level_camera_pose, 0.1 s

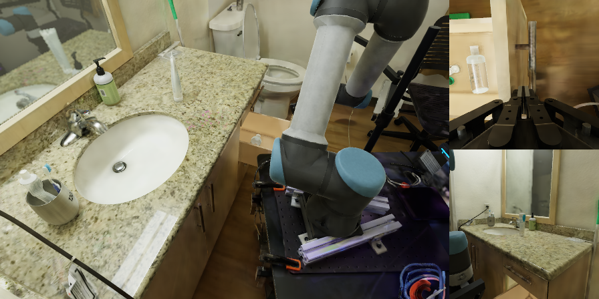R 350 778 899, -12 99 5, 92 13 -38, 1. Camera 618, 0 74 67, 100 0 0
R588694475488599505592513462001

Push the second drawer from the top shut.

R582695477481598508591521463000
